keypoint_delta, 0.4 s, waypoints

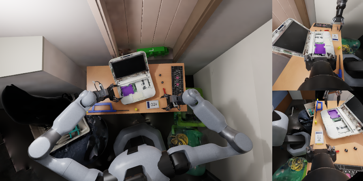R 180 1333 89, -49 87 -6, -10 1 99, 74. L -115 1287 168, 60 77 23, 32 4 -95, 85. Camera 1363, 0 99 14, 100 0 0

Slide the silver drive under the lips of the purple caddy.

R500499501501500495500501504 L523518506500501493501499502
